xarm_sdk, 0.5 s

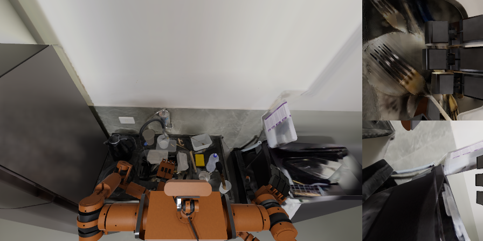R 245 -483 315, 79 -1 -61, 0 100 -3, 114, tips -129 -30 147, -227 -163 110, -205 -195 107, -176 -221 96. L 376 92 24, -20 7 -98, 80 59 -12, 9, tips -135 68 121, -116 87 112, -81 102 111, -58 125 100. Camera -120 35 1258, 68 -2 -74, 0 -100 3
right.set_servo_cartesian([244.5, -483.1, 315.4, -177.5, 52.3, -177.8])
right.set_gripper_position(850)
right.move_thumb(-129.2, -30.3, 147.1)
right.move_index(-227.3, -162.7, 110.3)
right.move_middle(-204.6, -195.4, 107.2)
right.move_ring(-175.6, -220.7, 95.6)
left.set_servo_cartesian([376.5, 92.3, 24.2, -172.9, -9.7, 125.2])
left.set_gripper_position(61)
left.move_thumb(-135.2, 67.7, 120.7)
left.move_index(-116.1, 87.3, 112.5)
left.move_middle(-81.3, 102.1, 111.4)
left.move_ring(-58.0, 125.2, 99.8)

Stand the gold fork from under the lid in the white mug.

right.set_servo_cartesian([244.5, -483.2, 315.5, -177.5, 52.3, -177.8])
right.move_thumb(-129.1, -29.9, 147.3)
right.move_index(-227.2, -162.7, 110.4)
right.move_middle(-203.9, -195.0, 107.8)
right.move_ring(-175.0, -220.3, 96.1)
left.set_servo_cartesian([378.4, 91.4, 45.0, -173.4, -9.8, 125.6])
left.set_gripper_position(55)
left.move_thumb(-135.4, 67.2, 121.1)
left.move_index(-116.9, 88.1, 112.9)
